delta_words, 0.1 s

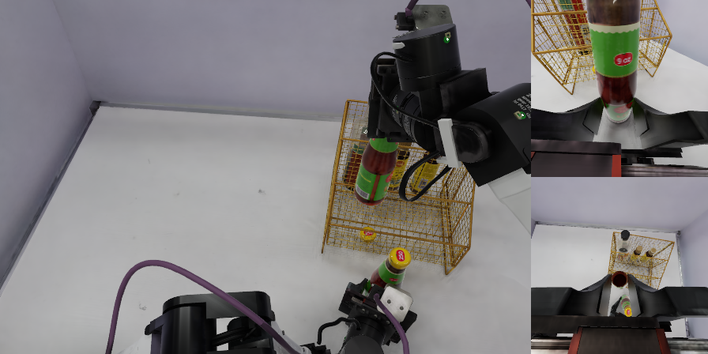R 179 404 449, 3 48 87, 100 -2 -3, 31. L 210 726 331, 47 1 88, 88 3 -47, 54. Camera 777, 0 77 64, 100 0 0

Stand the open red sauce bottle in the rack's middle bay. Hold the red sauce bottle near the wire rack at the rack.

R right 0 close 31 L right 4 down 3 near 8 cw 2 close 41
